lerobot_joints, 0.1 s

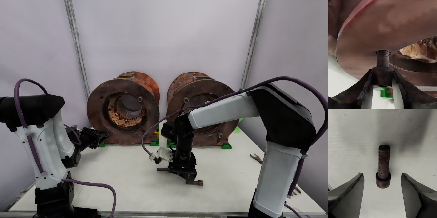R joints 53 95 62 -56 -2 -38, 170 -108 49, -1 5 -100, 100 1 -1, 45. L joints 22 94 9 79 30 -71, 342 323 108, 99 -13 -9, 5 -30 95, 22. Camera -238 -42 500, 93 8 -37, 9 -100 0
{"right_j1.pos": 53.1, "right_j2.pos": 94.5, "right_j3.pos": 61.9, "right_j4.pos": -56.1, "right_j5.pos": -2.3, "right_j6.pos": -37.9, "right_grip.pos": 50, "left_j1.pos": 22.1, "left_j2.pos": 94.5, "left_j3.pos": 9.2, "left_j4.pos": 79.0, "left_j5.pos": 29.6, "left_j6.pos": -70.8, "left_grip.pos": 25}

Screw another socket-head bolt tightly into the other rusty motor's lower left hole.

{"right_j1.pos": 53.1, "right_j2.pos": 94.5, "right_j3.pos": 61.9, "right_j4.pos": -56.1, "right_j5.pos": -2.3, "right_j6.pos": -37.9, "right_grip.pos": 50, "left_j1.pos": 22.0, "left_j2.pos": 94.4, "left_j3.pos": 9.7, "left_j4.pos": 78.5, "left_j5.pos": 29.4, "left_j6.pos": -70.5, "left_grip.pos": 0}
